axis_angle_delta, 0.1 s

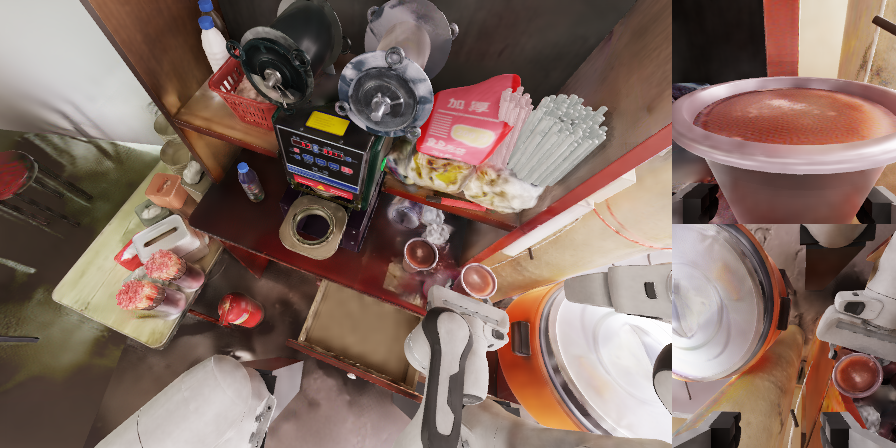R 277 -391 511, 17 -14 -98, 1 99 -14, 45. L 331 -267 230, 90 -25 -35, -27 -96 -2, 77. Camera 138 82 991, 42 4 -91, 11 -99 0

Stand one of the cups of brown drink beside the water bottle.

right rotation: -0.05 0.56 0.82 0.1; gripper: 4.6
left position: 0.4 -0.4 -0.7; rotation: -0.67 -0.65 0.36 0.9; gripper: 7.8
